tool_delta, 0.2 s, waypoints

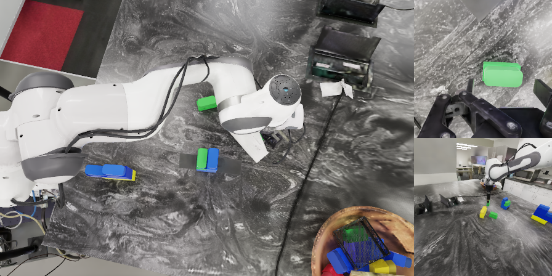R 157 910 232, -1 100 -1, -63 0 77, 88. Camera 961, 0 97 23, 100 0 0

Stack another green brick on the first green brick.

R506503515499499504501
